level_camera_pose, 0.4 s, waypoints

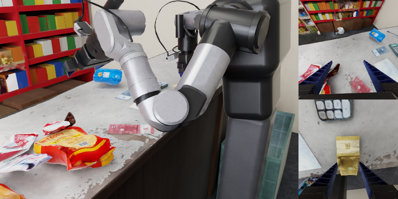R 188 422 1208, 1 100 -1, 65 0 76, 65. L -218 262 871, -53 59 61, 74 -4 67, 103. Camera 470, 0 39 92, 100 -1 0
R547605552501600499565500576065 L446565468447559561574496567103

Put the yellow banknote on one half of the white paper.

R530604542500600500593500537045
